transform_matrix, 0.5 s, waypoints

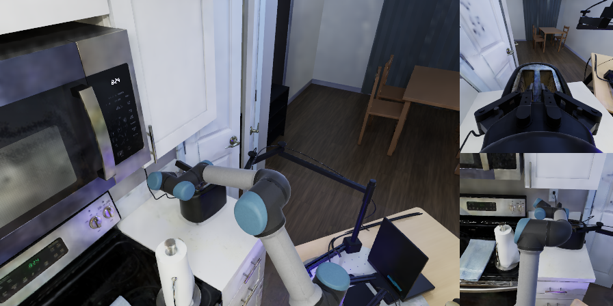R 634 308 197, 41 -76 -51, -87 -49 1, 16. Camera -483 565 1121, 78 -28 -56, -34 -94 0
matrix: 0.257 -0.874 0.413 0.634 -0.436 -0.486 -0.758 0.308 0.863 0.014 -0.506 0.197; gripper: 0.016

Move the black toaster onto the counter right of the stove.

matrix: 0.213 -0.909 0.359 0.570 -0.462 -0.417 -0.782 0.331 0.861 0.001 -0.509 0.209; gripper: 0.000
